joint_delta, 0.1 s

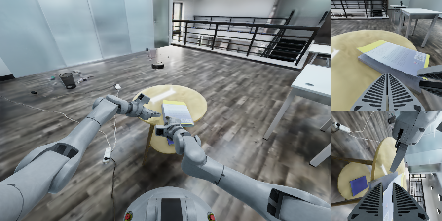R joints -51 -22 -59 -106 -57 -51 24, 505 19 57, 88 20 -42, 44 -5 90, 26. L joints 38 23 22 -73 -5 34 -46, 577 71 47, 53 -62 -58, -76 -65 0, 0. Base. Camera -112 26 584, 81 0 -59, 1 -100 0

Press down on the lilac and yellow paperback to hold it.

R474506514511511517436501 L496488506513503493507501 B500500500
